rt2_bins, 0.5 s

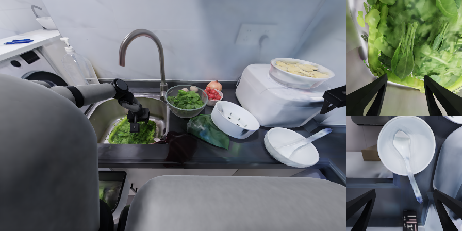R 286 -405 190, 0 0 -100, 100 1 0, 89. L 495 245 -66, 13 2 -99, -3 100 1, 56. Base. Camera 66 62 436, 70 1 -72, 1 -100 0

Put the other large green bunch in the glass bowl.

0 128 128 128 128 128 128 2 127 121 100 125 135 124 168 128 128 128
